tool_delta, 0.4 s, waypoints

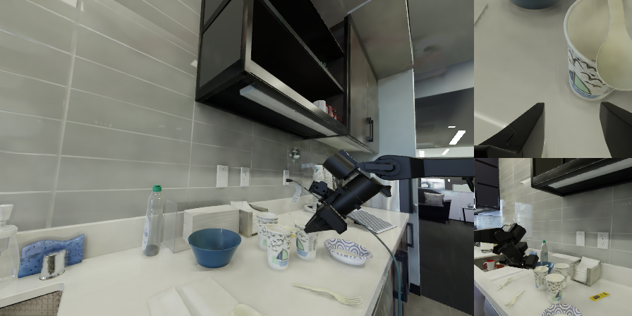R 210 146 468, -63 71 32, 45 -1 89, 31. Camera 294, 0 -8 100, 100 -6 0

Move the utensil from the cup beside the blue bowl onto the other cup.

R550541533493501508501
